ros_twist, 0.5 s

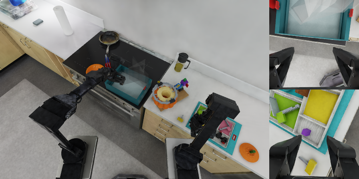R 228 -458 71, 31 -45 -84, -89 19 -42, 49. L 432 108 303, 43 -18 -88, -38 -93 0, 78. Camera -99 -23 1082, 51 2 -86, 5 -100 1

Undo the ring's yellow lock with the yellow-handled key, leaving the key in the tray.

right_twist: {linear: {x: 0.024, y: 0.042, z: -0.001}, angular: {x: 0.27, y: -0.21, z: -0.63}}
right_gripper: {position: 0.055}
left_twist: {linear: {x: 0.000, y: 0.000, z: 0.000}, angular: {x: 0.00, y: 0.00, z: 0.00}}
left_gripper: {position: 0.078}
